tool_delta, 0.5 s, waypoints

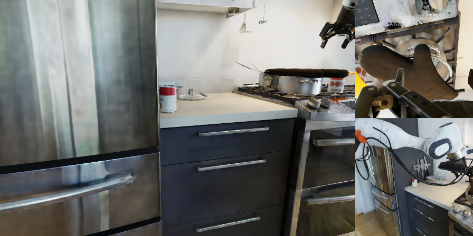R 667 -58 1002, -2 87 49, -100 -1 -2, 87. Camera 214, 0 24 97, 100 0 0

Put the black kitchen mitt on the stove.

R510501498501501500501
